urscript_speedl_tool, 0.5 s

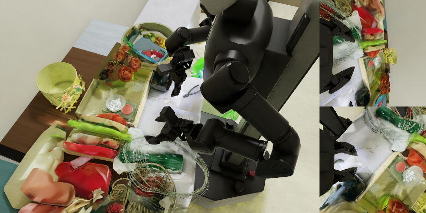R 51 1153 824, -25 96 -11, -48 -2 88, 45. L -51 1091 577, -71 59 38, 48 1 87, 92. Camera 1264, 0 84 54, 100 0 0

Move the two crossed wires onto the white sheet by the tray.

speedl(in_tool([-0.002, -0.089, 0.055, 0.03, -0.29, -0.09]), a=5) # right
rq_move(135) # right
speedl(in_tool([0.000, 0.000, 0.000, 0.00, 0.00, 0.00]), a=5) # left
rq_move(0) # left
